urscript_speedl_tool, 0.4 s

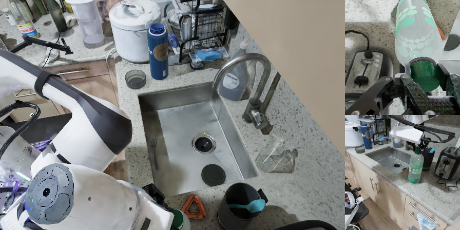R -3 582 140, 42 90 12, -26 0 96, 41. Camera 822, 0 79 62, 100 0 0

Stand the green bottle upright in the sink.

speedl(in_tool([-0.052, 0.018, -0.046, 0.00, 0.00, 0.00]), a=5)
rq_move(251)
